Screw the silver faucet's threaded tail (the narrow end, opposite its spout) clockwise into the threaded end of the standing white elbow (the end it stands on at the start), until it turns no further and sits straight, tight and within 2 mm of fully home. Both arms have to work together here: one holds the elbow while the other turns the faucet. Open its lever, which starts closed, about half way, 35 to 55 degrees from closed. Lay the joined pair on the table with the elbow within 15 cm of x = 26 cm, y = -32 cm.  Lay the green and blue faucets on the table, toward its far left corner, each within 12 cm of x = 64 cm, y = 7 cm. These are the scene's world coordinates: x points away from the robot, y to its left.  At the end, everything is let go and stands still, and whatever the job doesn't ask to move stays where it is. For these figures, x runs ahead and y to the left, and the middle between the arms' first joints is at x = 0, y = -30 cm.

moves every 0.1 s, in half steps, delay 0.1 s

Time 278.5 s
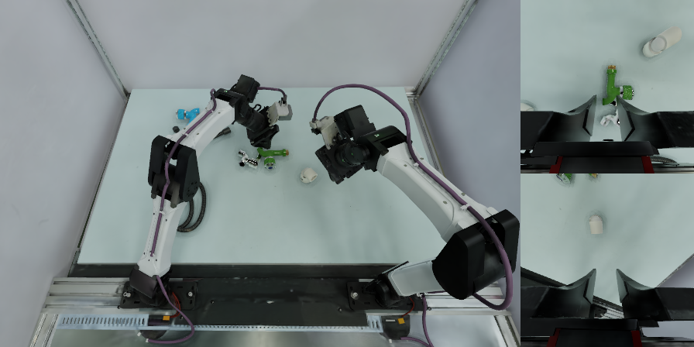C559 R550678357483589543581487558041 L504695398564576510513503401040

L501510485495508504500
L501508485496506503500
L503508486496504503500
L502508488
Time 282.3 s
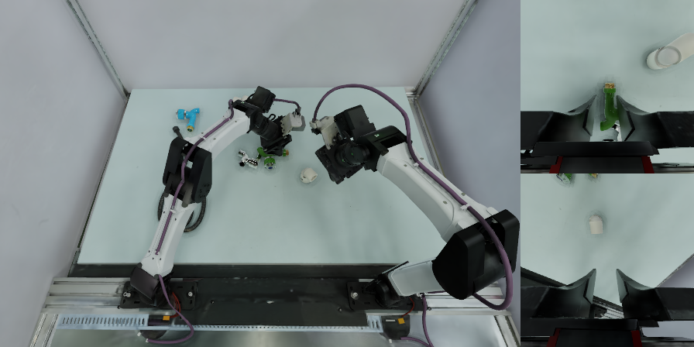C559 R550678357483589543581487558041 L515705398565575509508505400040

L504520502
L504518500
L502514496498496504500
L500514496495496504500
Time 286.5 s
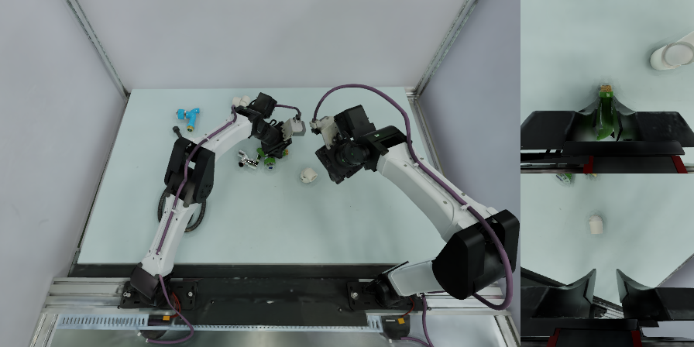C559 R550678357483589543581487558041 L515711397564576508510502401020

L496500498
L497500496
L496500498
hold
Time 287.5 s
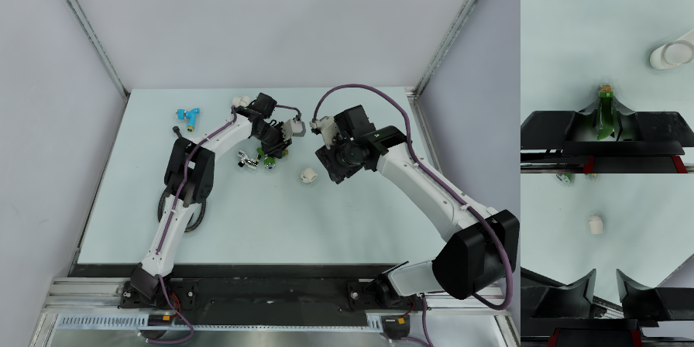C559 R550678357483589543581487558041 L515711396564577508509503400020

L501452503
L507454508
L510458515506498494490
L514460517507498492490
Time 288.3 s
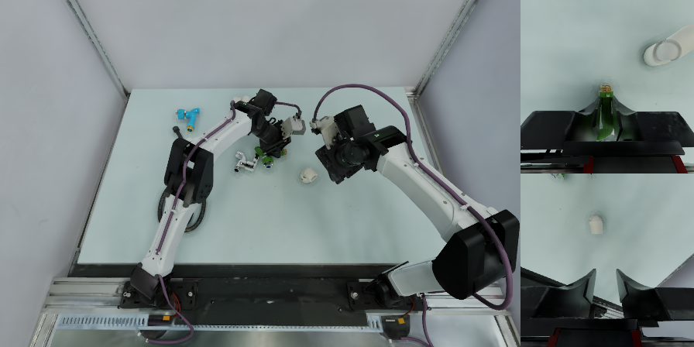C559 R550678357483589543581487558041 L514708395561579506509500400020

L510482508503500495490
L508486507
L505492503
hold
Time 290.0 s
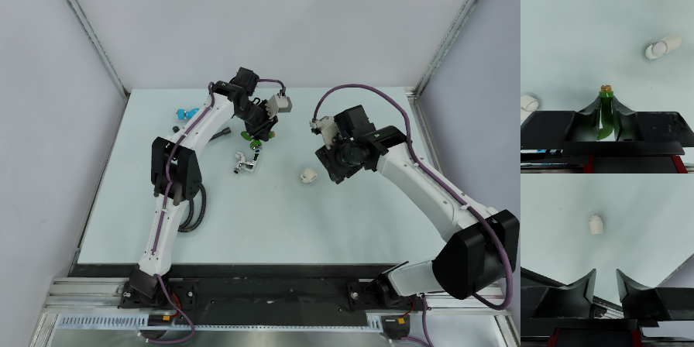C559 R550678357483589543581487558041 L501690401562577514521501402020

L406482531504474502490
L403486531503472504490
L398490536503472504490
L395492534502470505490
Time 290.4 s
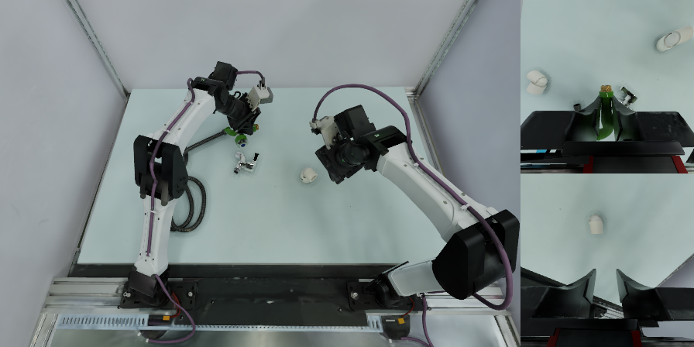C559 R550678357483589543581487558041 L488687405561576522533500406020

L393494533502470505490
L394494531503470506490
L395496529503470506490
L395498529503470506490
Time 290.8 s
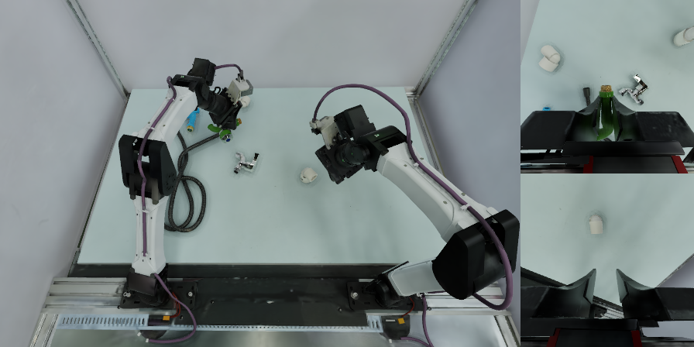C559 R550678357483589543581487558041 L474686410558576529545500411020

L394500531503470506490
L391504532502470505490
L392508530501470507490
L392512530501470507490
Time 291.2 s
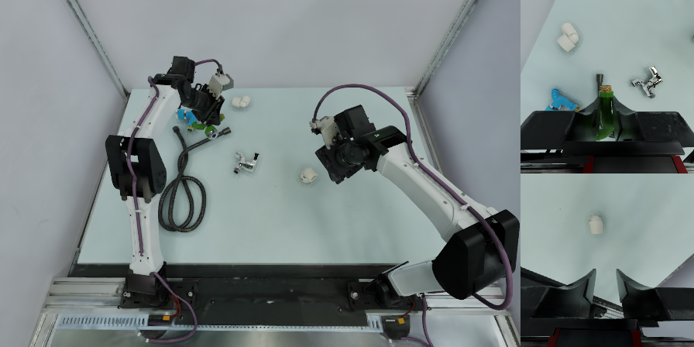C559 R550678357483589543581487558041 L460685414554576537557500418020

L394514531501470507490
L396518532501470507490
L393524533501470507490
L393530537501470507490
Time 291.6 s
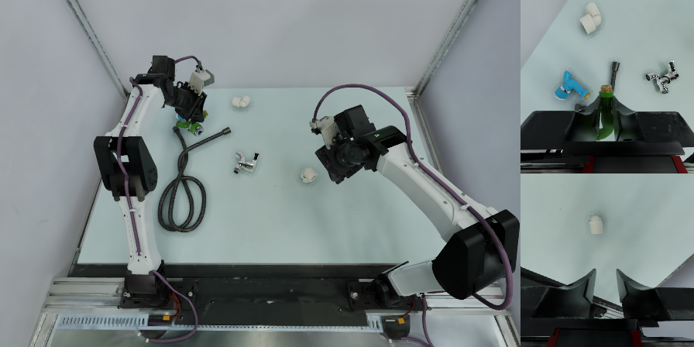C559 R550678357483589543581487558041 L446685417549576543567500426020

L392536539501470507490
L394544540499470506490
L394554540496470507490
L393560537496470507490
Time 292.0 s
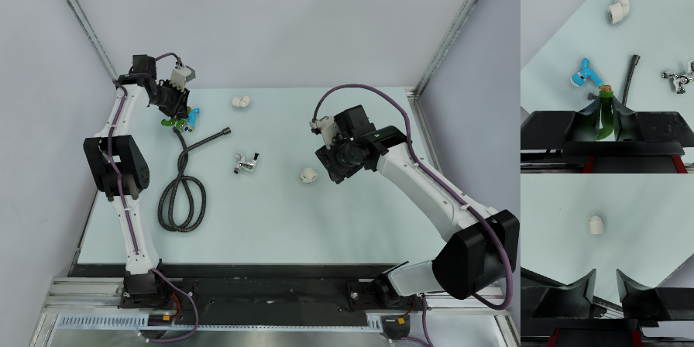C559 R550678357483589543581487558041 L432685422543575551576501435020

L393560537496470507490
L392558535496468507490
L391552536496468507490
L391552536496468507490
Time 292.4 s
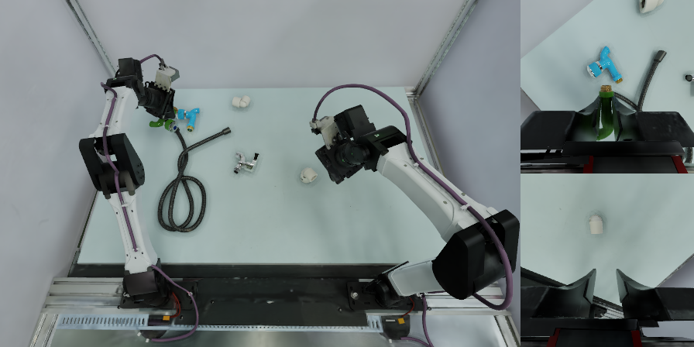C559 R550678357483589543581487558041 L419690426536575555584500445020

L395560534496470507490
L398570524493470505490
R486514513489500496507 L423588512491478504490
R471526528478500490507 L445598509493482505490
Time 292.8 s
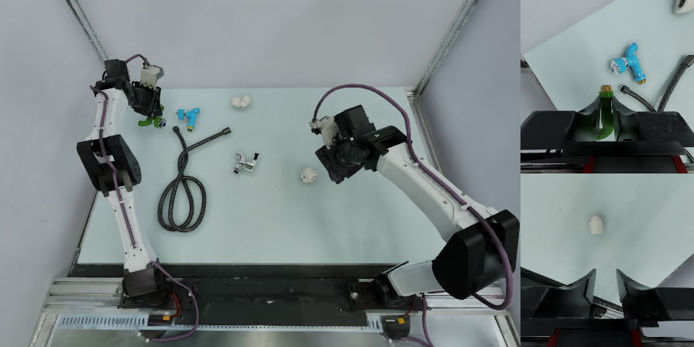C559 R550678357483589543581487558042 L406694431528575560590501456020

R460538540468500487512 L466592504493488505490
R453546540462500486508 L480586503494492506490
R452548529460500485512 L482572504496494507490
R454540522460500485508 L482566504496494507490
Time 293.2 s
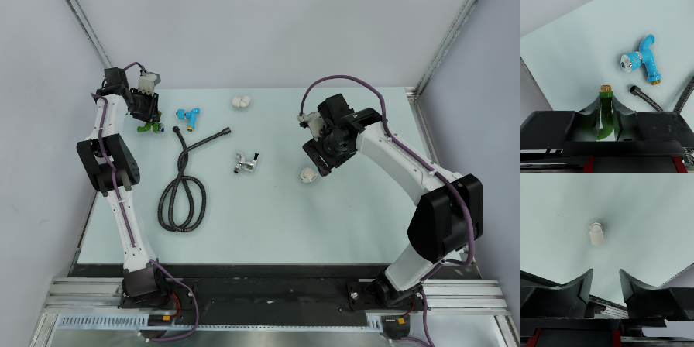C559 R545684365488594531580491560056 L402702432526576560591500459020

R467528507470502488505 L482558499494494506490
R471526498470502488508 L482552499494494506490
R478524490472502489507 L484556496493494505490
R475520500472502489505 L485558494493496505490
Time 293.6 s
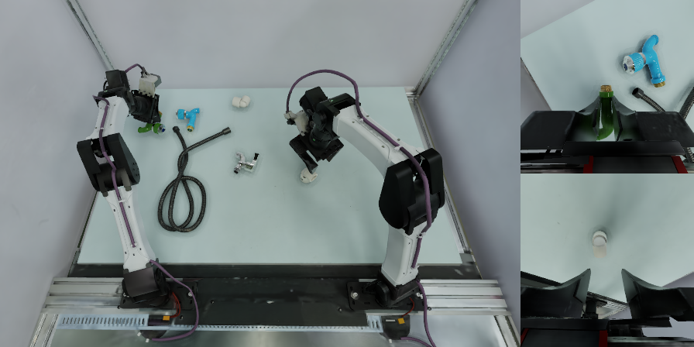C559 R540689371493598518579494561066 L402703433526575561592501460020

R480522496476502489500 L484560491491496504490
R482522488476500489506 L484556491491496504490
R485516482478500490506 L483554493493496505490
R484512487481500492505 L484554491493496505490
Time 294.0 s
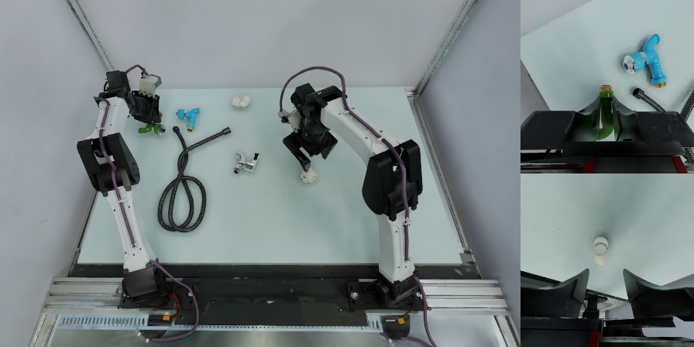C559 R537691374497599510579496561072 L402704433526575561592501460020

R483514489481500494500 L484556491491496504490
R485516485479502493500 L484554491491496504490
R484516487481502494500 L485548494493496505490
R486514483481500494500 L485546494493496505490
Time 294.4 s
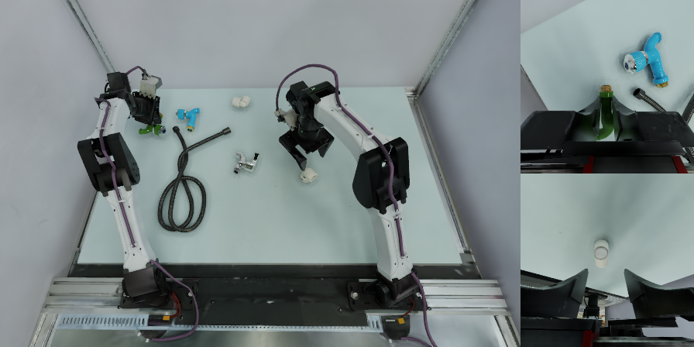C559 R535692376498600506579498561074 L402705433526575561592501460020

R490512476485500494500 L488536493493496505490
R491506475487500495500 L489522494495498504490
R492506473489500496500 L492506498
R493504476490500497500 L496496500
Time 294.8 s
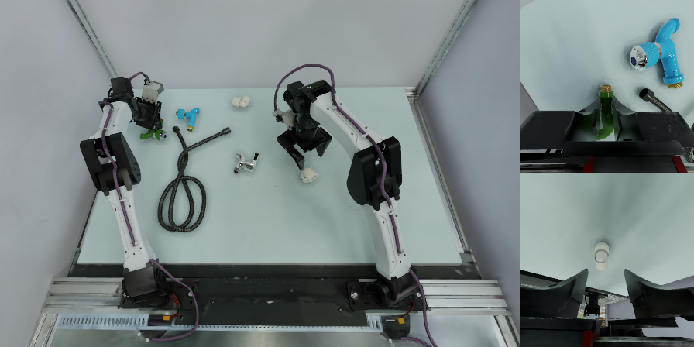C559 R534694377500600503579498561074 L401711432523578559592501461020

R493504480490500497500 L498496499
R493506483492500498500 L500496500
R495506488494500499500 L501496498
R497504494 L501496498
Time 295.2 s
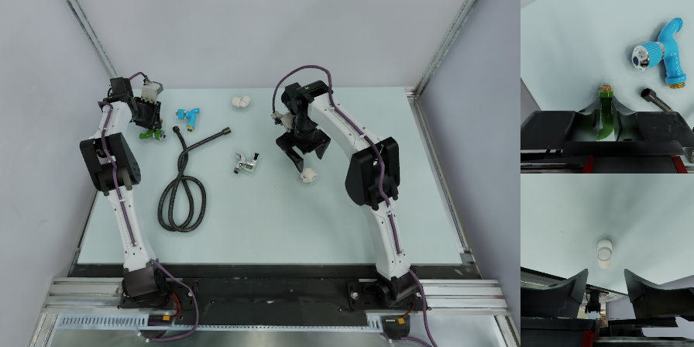C559 R534694374501600500579499561074 L400711432523578559592502462020

L501496498
L501496498
hold
hold
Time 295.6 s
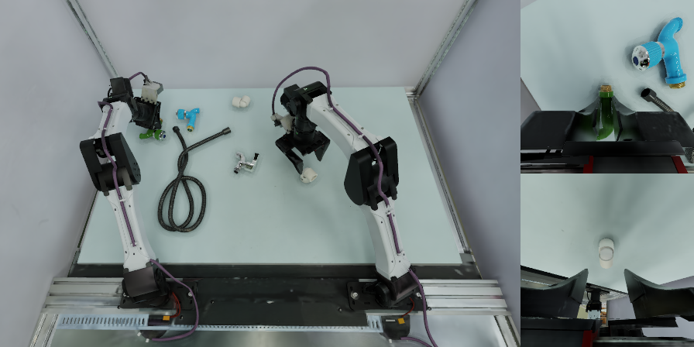C559 R533694373501600498579500561074 L400711432523578559592502462020

R500498504
hold
hold
hold
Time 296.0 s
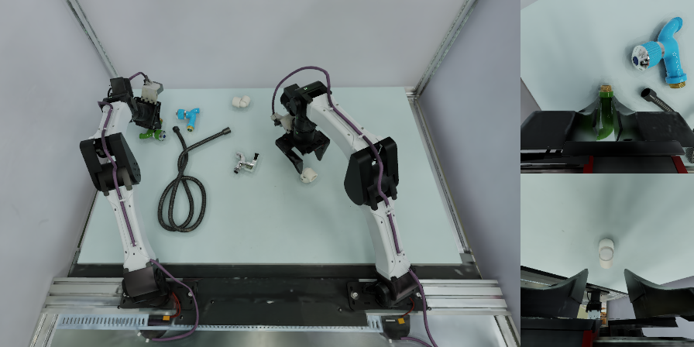C559 R533694374501600499579500561074 L400711432523578559592502461020

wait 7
L501498498501498498523
L501498498501498498523
L501498498501500498521
L504498500
L506498501
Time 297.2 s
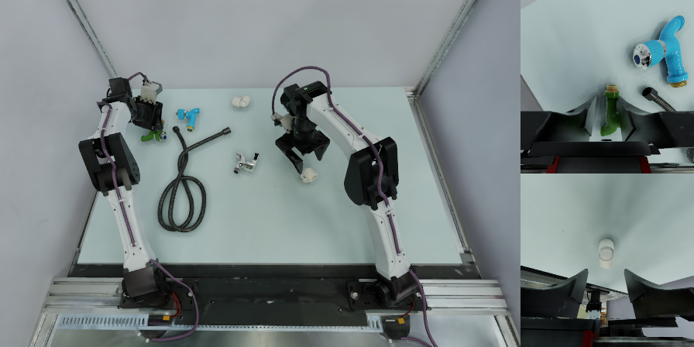C559 R533694374501600499579500561074 L399711432522578559592502462041

L506498501
L506498501
R497528505502498501500 L504468500
R493554512505496503500 L504440497
R492574514505496503500 L514414492498500499500
R492578514507496504500 L521392491499500502500
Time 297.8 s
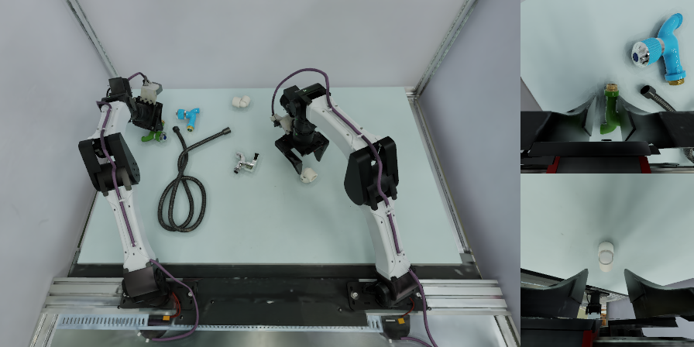C559 R533698374501600499579500561074 L400710430523579557592501462041

R490560518509496505500 L544394483498500504500
R491548513509498505500 L562408470495498504500
R493536508505498503500 L581426460493496505500
R498532499 L586446456490496506500
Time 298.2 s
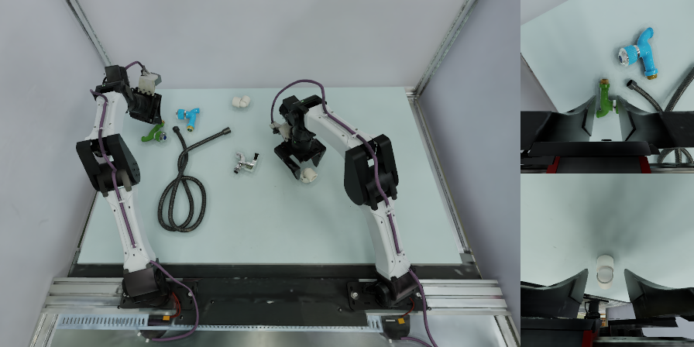C559 R532707376500600501579500562074 L405698427523580555592500461041

R500524496 L581460456487494507500
R503524490496498498500 L570468459487492507500
R506516485495498497500 L567474457485490507500
R508514481493498496500 L568472455485490507500
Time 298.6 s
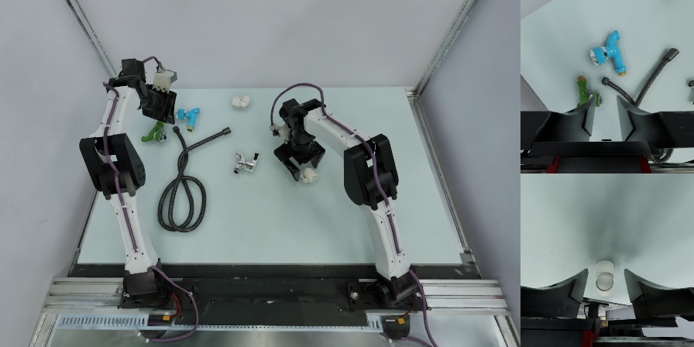C559 R532709376499600502579500562075 L419691420523583550591499460041

R508514481493498496500 L547476469490490506500
R508514481493498496500 L544478469492492507500
R508514481493498496500 L538482473492492507500
R508514481493498496500 L536486472492492507500
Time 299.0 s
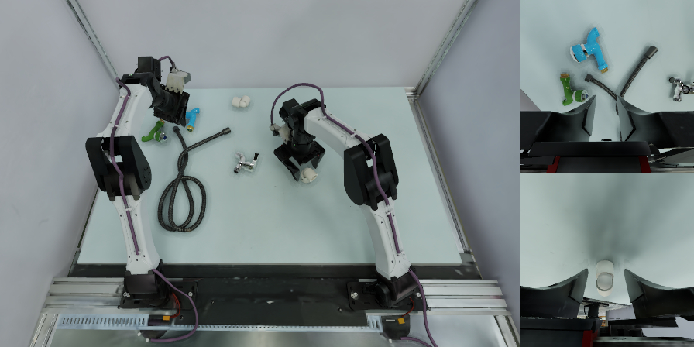C559 R532709376499600502579500562075 L429689415522587545592498460041

R506512485495498497500 L524486481494492506500
R502506492 L526486482495494504500
L521486486497494505500
L521486486497494505500
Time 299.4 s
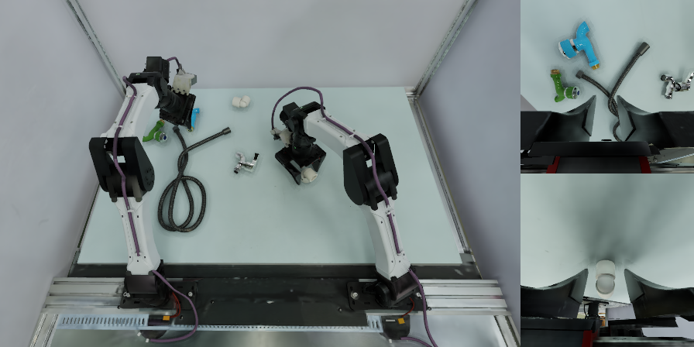C559 R533711374501600499578500562075 L434688412520589542592497461041

L517488489499494506500
L519488490499494506500
L516488491499494506500
L514488492500494504500
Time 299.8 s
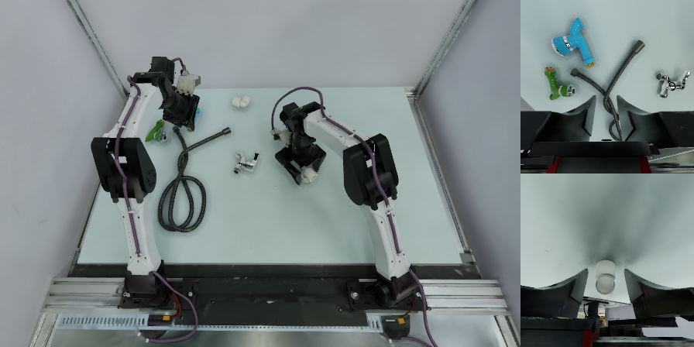C559 R533711374501600499578500562075 L437688410519590540592497462041

L514488492500494504500
L510488494500496504500
L505486498502496505500
L502488501502496505500
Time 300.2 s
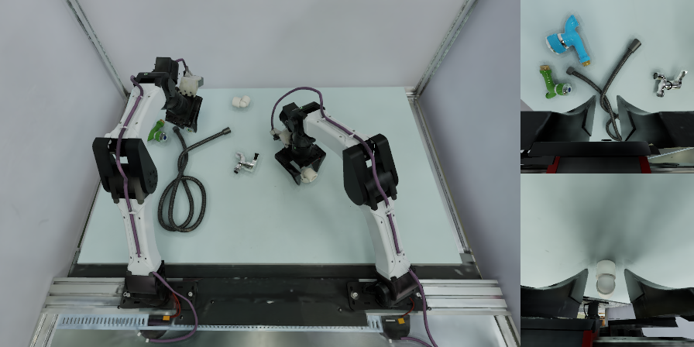C559 R533711374501600498578500562075 L439688408519590539593497463041

L498488504503496504500
L499486506503496504500
L499486506504496505500
L501486507504496505500
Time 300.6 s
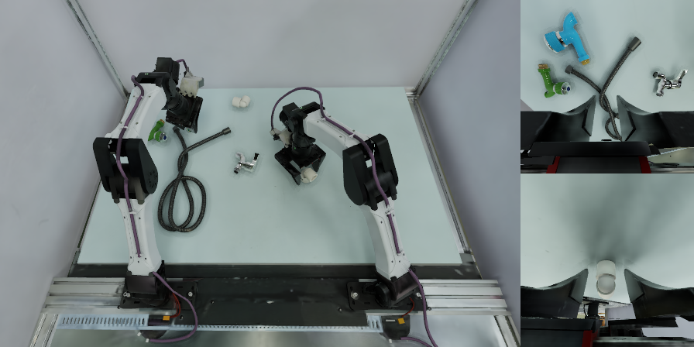C559 R533711374501600499578500563075 L439688407518591538593497463041

L501486510505498503500
L502486508
L499490506
L498496504
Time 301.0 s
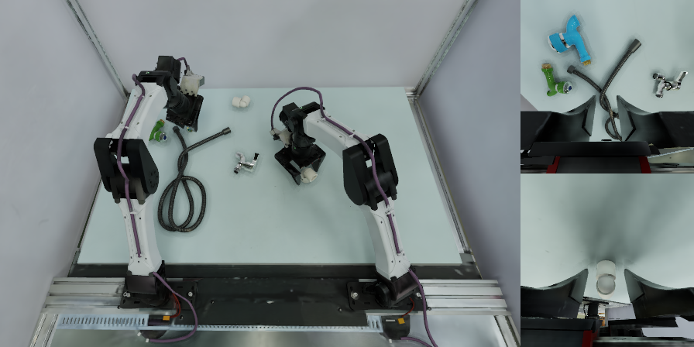C559 R533711374501600499578500563075 L439686408516591539593499464041

hold
hold
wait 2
R500498500500500500460
R500498500500500500460
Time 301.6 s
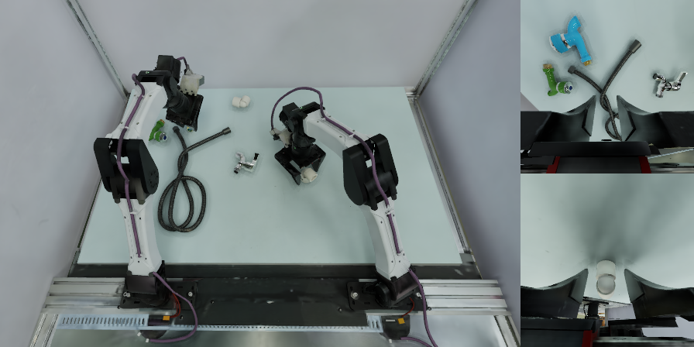C559 R533711374501600499578500563069 L439686408516590540593499464041

R500498500500500500460
R500498500500500500462
R500498500500500500463
R500498500500500500463
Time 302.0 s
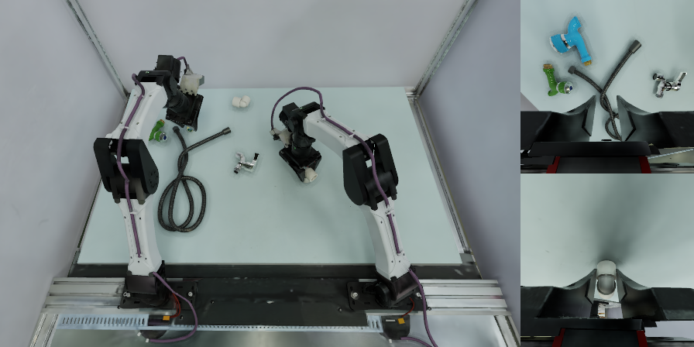C559 R533711374501600499578500563038 L439686408516590540593499464041

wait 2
R500470500 L524498486496500500500
R500442500 L547494473493500501500
R504414502510500503490 L565490460490498501500
R506396506519500508490 L577488451486498504500
R517400502532500513490 L574490447486496504500
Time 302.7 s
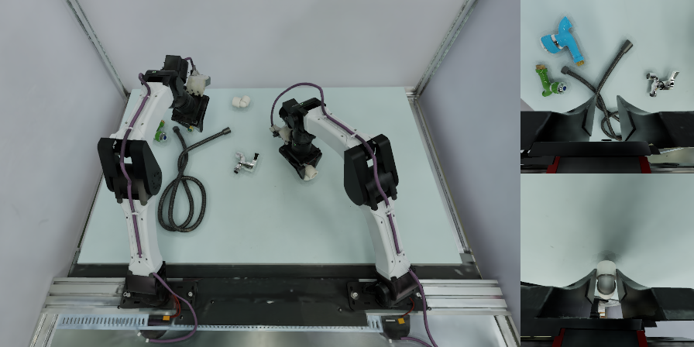C559 R533707374500600500578500563038 L446685406517591538593498463041

R523404504542500519490 L565494447484494505500
R528422506550500521490 L561504447483492507500
R525436525557502524490 L558508448483490507500
R520448538562502525490 L560518448483490507513
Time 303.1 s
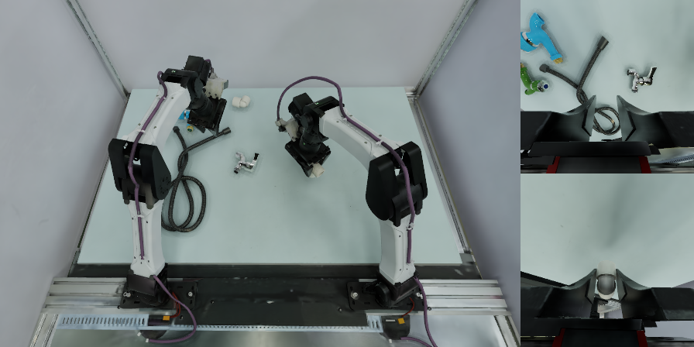C559 R536694369493599513577497564038 L459683399517593533592497462041

R522452546564502526490 L560526448480492507513
R515460552550504521490 L557534449480492507520
R505466553538502514490 L556544451480492507511
R496472553526502510490 L550556454479492509518
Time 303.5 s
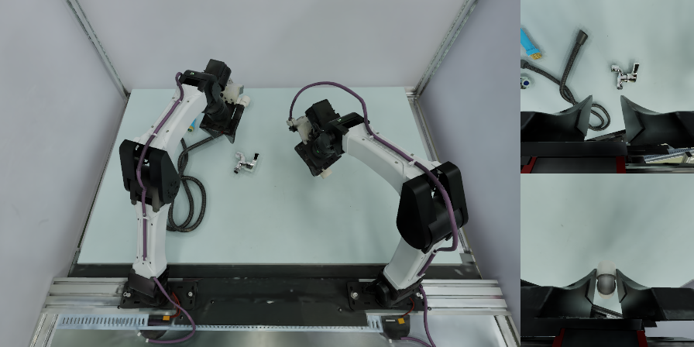C559 R539690369484593533578491562038 L470683393516594529593496463060

R499486540518502505490 L544564458479492509511
R503490529514504503490 L532568463478492511508
R504492525510504503490 L514568471480492512500
R505494521508504502490 L507570474479492514511
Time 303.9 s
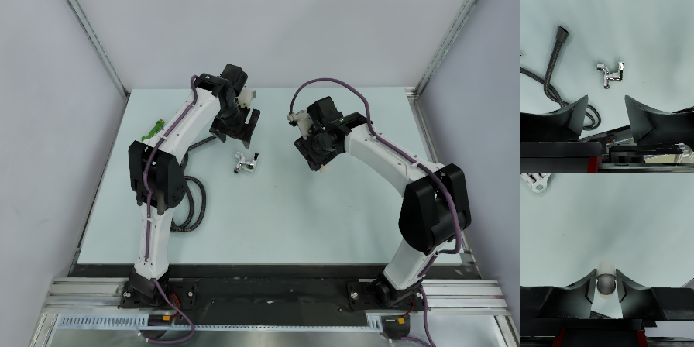C559 R538689372481590539578489562038 L479684388517595527593494463074

R507492515506502501490 L504568475480494512511
R504494509 L507566474480494512508
R501496503 L507564474482496513500
L507562474482496513500
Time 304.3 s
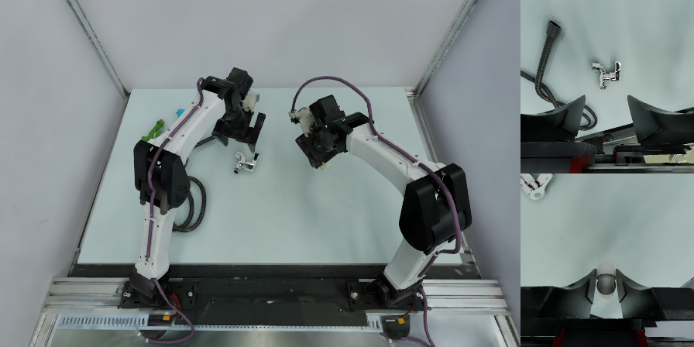C559 R539688375481589542579488561038 L482686387516596524594494465085

L504562475482496513500
L504562477482496513500
L500560479483496511500
L496554482484498512500
